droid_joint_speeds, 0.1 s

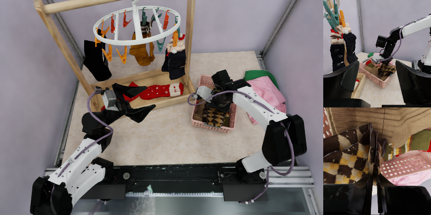R joints 20 86 65 -52 0 -50, 291 -229 115, 24 10 -96, 91 -37 19, 8. L joints -21 48 24 56 42 -23, 218 96 354, 37 -84 39, -92 -40 2, 83. Camera -158 16 955, 48 4 -88, 0 -100 -4

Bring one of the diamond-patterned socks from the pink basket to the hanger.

[0.01, 0.00, -0.02, 0.01, 0.00, 0.01, 1.00, 0.00, 0.00, 0.00, 0.00, 0.00, 0.00, 0.05]
